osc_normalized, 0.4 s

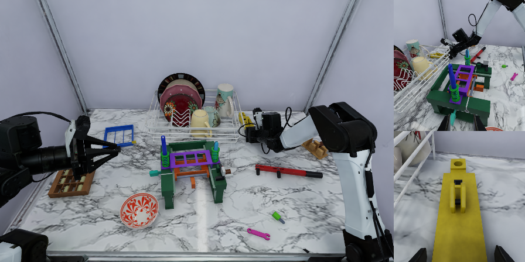R 561 -256 25, 85 15 -50, 16 -99 -1, 65. L 201 221 259, 43 -88 -19, -90 -42 -7, 24. Camera -186 11 652, 77 -1 -64, 0 -100 2

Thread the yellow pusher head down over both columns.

[0.059, 0.011, -0.035, 0.000, 0.000, 0.000, -0.42, 0.000, 0.000, 0.000, 0.000, 0.000, 0.000, 0.49]
